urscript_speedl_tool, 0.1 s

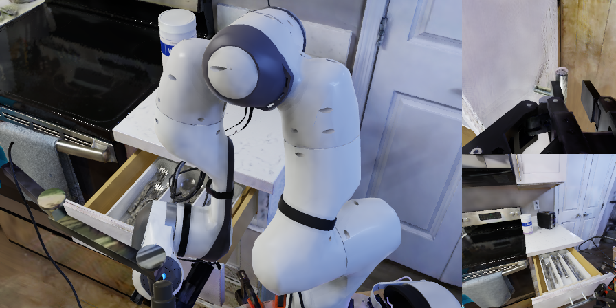R -184 965 662, -21 80 56, -48 42 -77, 24. Camera 840, 1 66 75, 100 -1 0

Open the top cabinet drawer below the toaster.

speedl(in_tool([-0.063, -0.025, -0.074, -0.21, -0.10, 1.24]), a=5)
rq_move(185)
